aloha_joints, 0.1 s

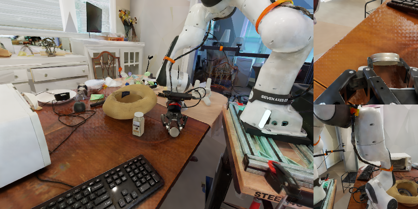R joints -39 52 16 -127 41 124 11, 333 59 17, -23 87 -44, 97 25 0, 43. Camera 264 665 421, 24 -88 -41, -95 -30 8
[-0.674, 0.908, 0.278, -2.217, 0.717, 2.171, 0.199, 0.48]

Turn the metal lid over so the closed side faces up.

[-0.674, 0.909, 0.278, -2.215, 0.717, 2.170, 0.200, 0.03]
